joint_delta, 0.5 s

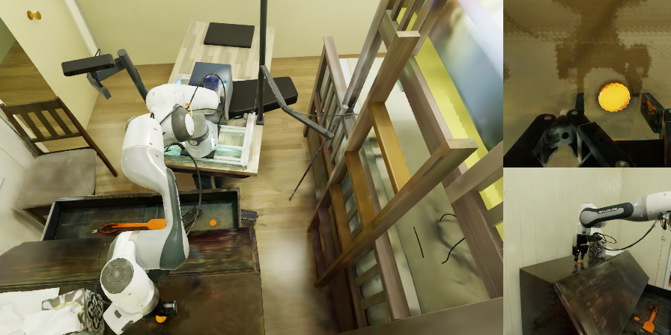R joints -3 47 17 -55 -12 108 1, 796 87 404, 13 4 -99, -19 98 1, 59. Camera 860 374 1408, -52 -7 -85, -12 99 0

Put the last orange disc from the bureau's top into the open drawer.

R501504499494500510500460
